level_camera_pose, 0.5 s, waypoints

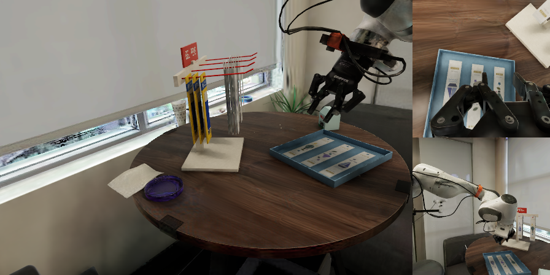R 274 254 680, -57 81 -15, -54 -23 81, 47. Camera 386, -4 39 92, 100 9 0
R568564420443581485446477581047

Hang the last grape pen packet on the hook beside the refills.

R582578424491600496418495557047
